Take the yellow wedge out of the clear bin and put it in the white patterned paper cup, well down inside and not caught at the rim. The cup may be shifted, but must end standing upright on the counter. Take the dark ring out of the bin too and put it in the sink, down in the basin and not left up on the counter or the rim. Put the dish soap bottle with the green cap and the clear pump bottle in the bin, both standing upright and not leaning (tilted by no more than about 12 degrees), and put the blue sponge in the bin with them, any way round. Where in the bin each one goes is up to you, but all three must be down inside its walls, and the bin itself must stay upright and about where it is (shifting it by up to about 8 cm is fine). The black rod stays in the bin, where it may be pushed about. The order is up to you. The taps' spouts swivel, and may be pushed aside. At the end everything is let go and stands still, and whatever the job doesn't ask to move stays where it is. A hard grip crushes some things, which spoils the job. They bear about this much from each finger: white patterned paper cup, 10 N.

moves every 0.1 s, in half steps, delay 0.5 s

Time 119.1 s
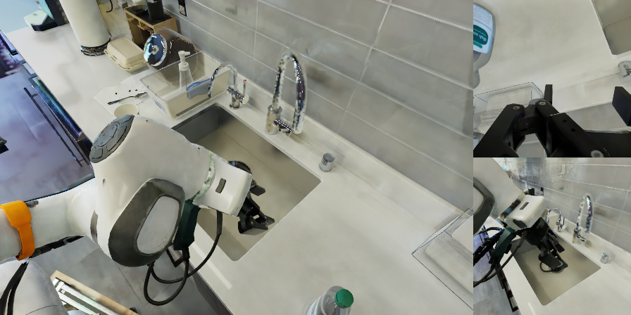C551 R524628318560579515482495598066e397558234

R550478427492526500500
R550478431492524502500
R550478431492524502500
R551478439492522502500
R547480447492518502500
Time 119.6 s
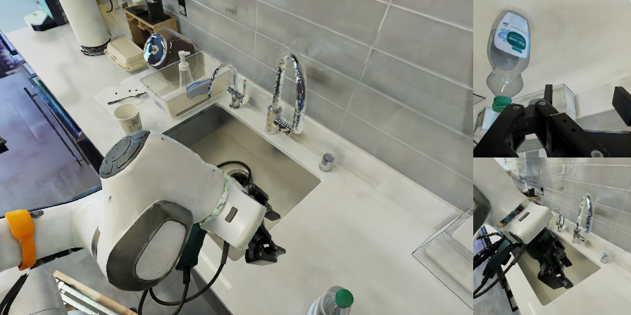C551 R529629304560580505497496600066e394559236

R542480463492514502500
R540482470492512502500
R538480472492510502500
R538480472492510502500
R538480472492510502500
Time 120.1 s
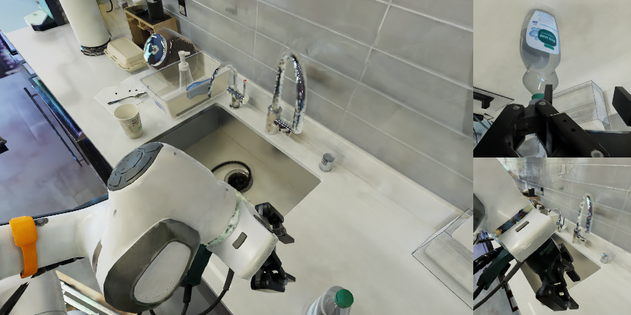C551 R533629293560580497510496599066e392558239

R538480472492510502500
R538482472492510502500
R537482474492510502500
R533480480492508502500
R531480486492506502500
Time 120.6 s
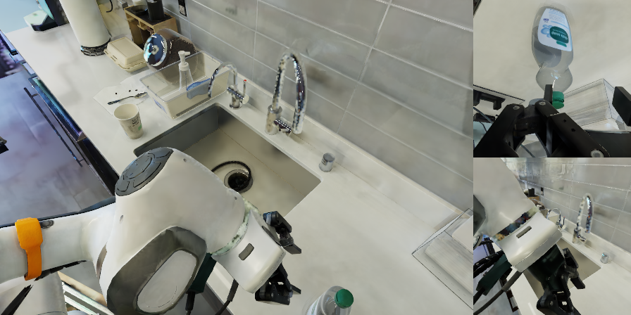C551 R535629289559581494515496599066e393558240

R529480488492504502500
R529480490492504500500
R529480490492504500500
R528480492494504500500e527486508
R522484497e522490505
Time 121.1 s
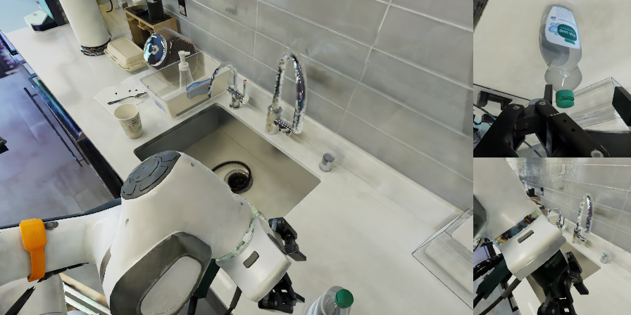C551 R536629286558581492518497598066e393557241

R514488501
R504494506
R498498508
R494498506
R494500504
